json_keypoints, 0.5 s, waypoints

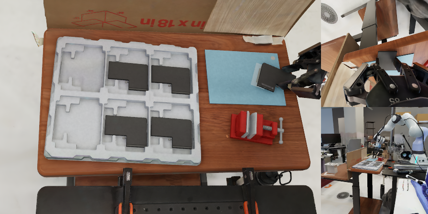R 571 -286 17, 20 49 -85, -92 38 0, 43. Camera 148 200 851, 38 -19 -91, -9 -98 16
{"arm": {"points": [547.3, -344.7, 118.3, 600.7, -297.8, 16.6, 542.1, -273.7, 16.7]}}

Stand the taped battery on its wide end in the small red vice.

{"arm": {"points": [546.6, -343.9, 124.6, 581.9, -290.1, 22.7, 560.6, -281.1, 22.6]}}
